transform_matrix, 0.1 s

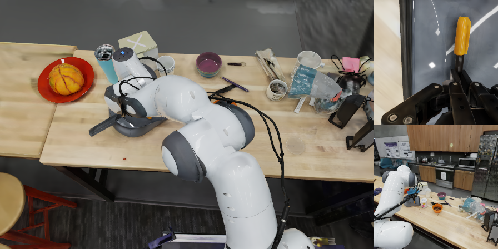R 608 385 30, 0 1 -100, -69 73 0, 9. Camera 24 171 1027, 45 1 -90, -1 -100 -1
matrix: -0.726 -0.688 0.001 0.608 -0.688 0.726 0.005 0.385 -0.005 0.003 -1.000 0.030; gripper: 0.009

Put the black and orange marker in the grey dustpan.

matrix: -0.729 -0.684 -0.001 0.609 -0.684 0.729 0.002 0.386 0.000 0.002 -1.000 0.029; gripper: 0.000
